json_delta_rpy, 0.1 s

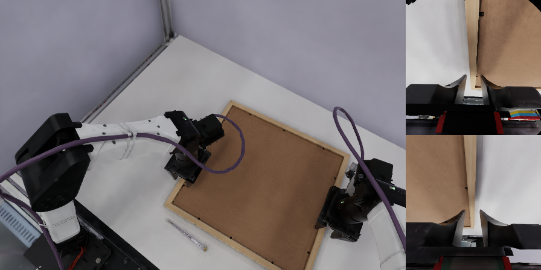R 396 -222 43, 7 0 -100, 6 -100 1, 40. L 296 170 29, 5 1 -100, 9 -100 -1, 40. Camera 137 -6 756, 37 26 -89, 57 -82 0

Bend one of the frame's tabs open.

{"right": {"position": {"x": -0.1, "y": -0.2, "z": -1.6}, "rotation": {"roll": 0.1, "pitch": 0.1, "yaw": 0.1}, "grip": 0.44}, "left": {"position": {"x": 0.2, "y": -0.3, "z": -0.9}}}
